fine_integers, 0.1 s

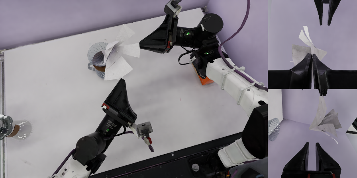R 426 -107 328, 36 93 6, -26 3 97, 15. L 312 -16 321, 61 -73 30, 32 -12 -94, 0. Camera 138 -3 781, 31 -8 -95, -25 -97 0
42583,-10678,32836,1127,18841,19157,1504,31245,-1622,32112,-3994,14877,-19024,35

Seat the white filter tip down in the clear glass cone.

39492,-11552,34961,-912,19288,16991,1600,31244,-1622,32112,-4006,14887,-19015,0
